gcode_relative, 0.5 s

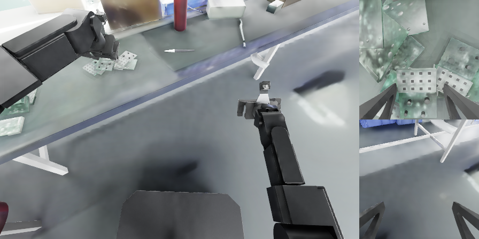R 607 -269 -82, 83 -10 -55, -2 -99 15, 99. L 693 300 36, 34 6 -94, -3 -100 -7, 68. Base. Camera 216 26 437, 50 0 -87, 3 -100 2

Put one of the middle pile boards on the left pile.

T1 G91 G1 X0.0 Y0.0 Z0.0 A0.0 B0.0 C0.0 S98.9
T2 G91 G1 X2.1 Y4.2 Z0.9 A0.3 B-0.3 C0.3 S69.7
